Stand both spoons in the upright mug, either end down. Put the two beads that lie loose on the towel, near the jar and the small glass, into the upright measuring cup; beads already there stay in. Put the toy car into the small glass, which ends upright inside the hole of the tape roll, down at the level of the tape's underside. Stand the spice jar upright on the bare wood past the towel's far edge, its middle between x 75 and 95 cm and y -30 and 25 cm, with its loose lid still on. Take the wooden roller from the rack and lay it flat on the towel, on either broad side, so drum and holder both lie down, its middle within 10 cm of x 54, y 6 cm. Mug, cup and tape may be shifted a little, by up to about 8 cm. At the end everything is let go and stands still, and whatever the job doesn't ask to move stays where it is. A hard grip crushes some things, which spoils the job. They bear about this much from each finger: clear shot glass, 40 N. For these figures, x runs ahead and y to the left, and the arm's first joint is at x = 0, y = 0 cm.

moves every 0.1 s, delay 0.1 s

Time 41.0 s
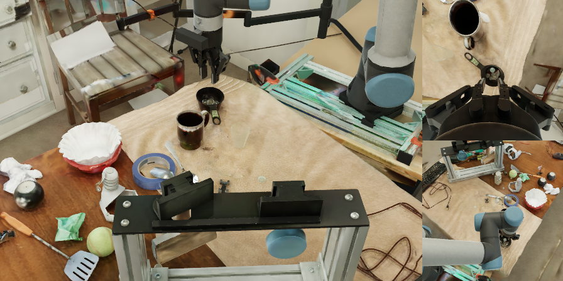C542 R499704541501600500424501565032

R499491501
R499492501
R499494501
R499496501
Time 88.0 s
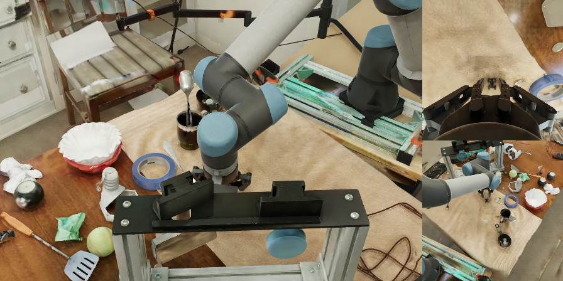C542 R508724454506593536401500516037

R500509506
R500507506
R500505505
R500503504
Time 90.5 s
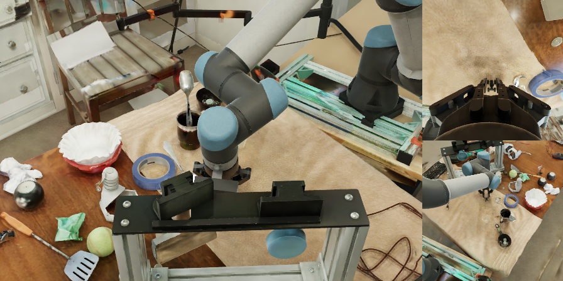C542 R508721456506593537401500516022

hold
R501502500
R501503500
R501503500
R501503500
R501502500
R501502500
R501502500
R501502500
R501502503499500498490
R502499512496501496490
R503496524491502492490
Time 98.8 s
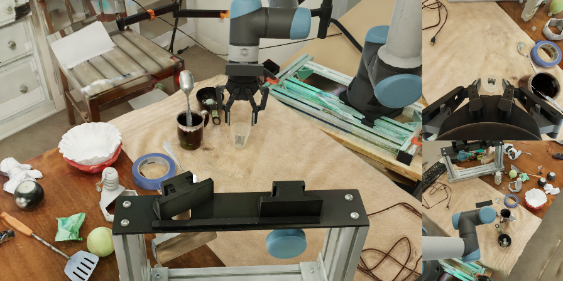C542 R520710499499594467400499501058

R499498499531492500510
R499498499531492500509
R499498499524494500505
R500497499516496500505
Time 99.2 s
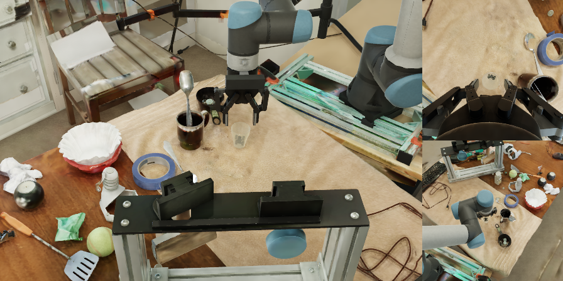C542 R520711499500599489400500495065

R500497499509498501500
R500497499504499501500
R500497499
R500498498
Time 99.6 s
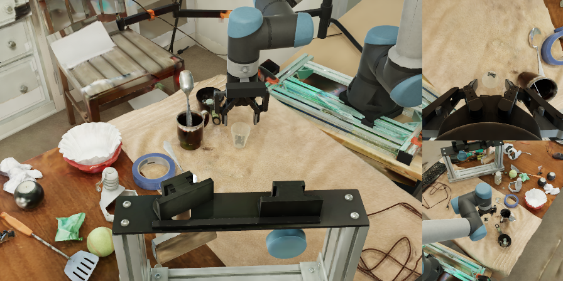C542 R519711500500600500400500492068

R500498498
R500498498
R500498499
hold
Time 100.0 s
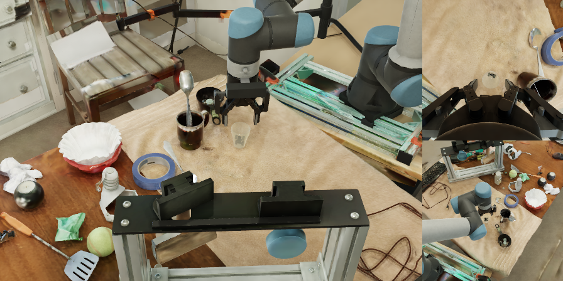C542 R520710499500600500400500492068

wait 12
R501507500
R502513501
R502514501
R502519501
R501522500
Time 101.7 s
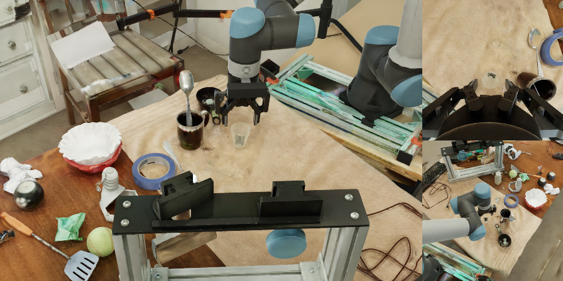C542 R520711499499600499400499492068

R501522500
R501521500
R501517500
R502513500
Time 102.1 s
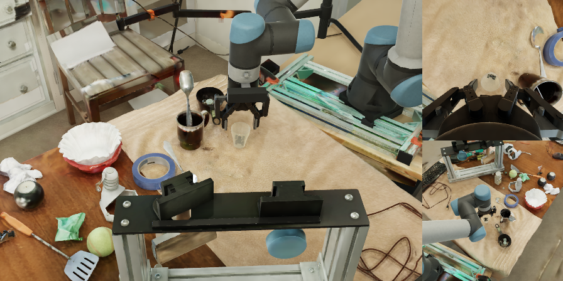C542 R519714499498600499400498492068

R502510500501500498479
R502509500501500498479
R502508500501500498479
R501507500
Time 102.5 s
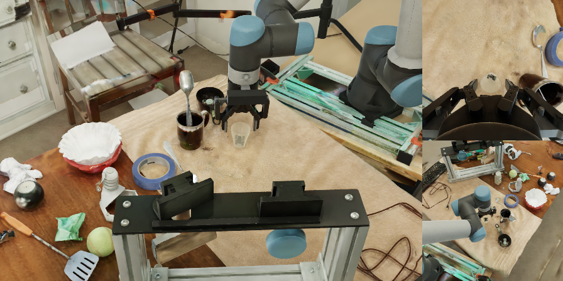C542 R520716499499600499400499492062

R501506500500500499490
R502502500
R502496500
R502490500
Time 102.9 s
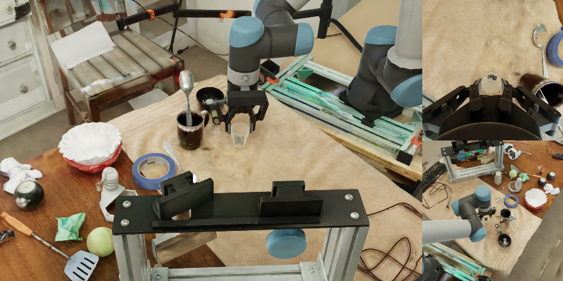C542 R519716499499600500400499492048

R502484500
R502479499
R500474499
R500472499
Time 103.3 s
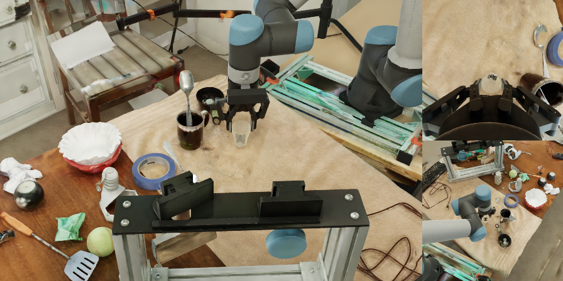C542 R520714499500600500400500492048

R499476499
R499475499
R499474499
R499472499
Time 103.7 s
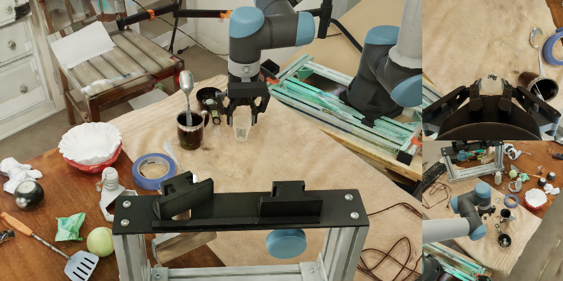C542 R520710500501600500400501492048

R499470499
R498469499
R498469499
R498474499
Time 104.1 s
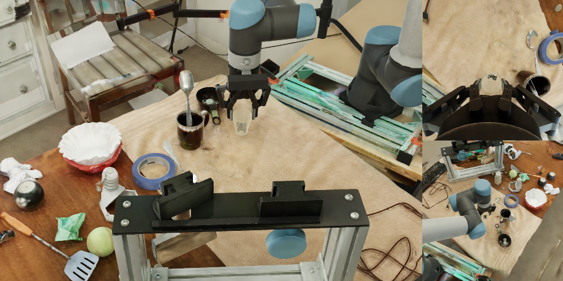C542 R520703499501600500400501492048

R499474499
R499474499
R499472499
R499471499
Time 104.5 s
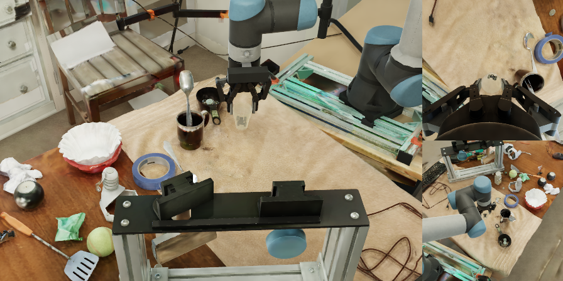C542 R520699499501600500400501492048

R499470499
R499469499
R499474499
R499480499
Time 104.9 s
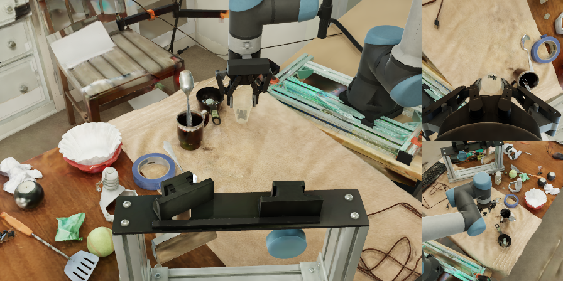C542 R520693499501600500400501492048

R500485499
R500489499
R500492499
R500493499
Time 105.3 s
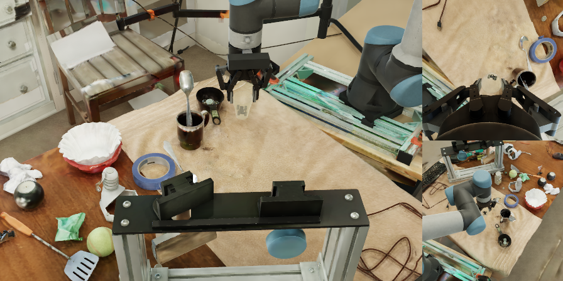C542 R520690499501600500400501492048

R499496499
R500498500
hold
hold
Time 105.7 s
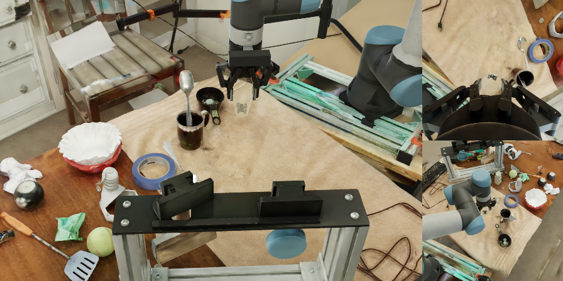C542 R520689499500600499400500492048

hold
hold
R500502500
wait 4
R493501497501499499500
R475501490501497499500
R448503479501493499500
R419508467500489499500
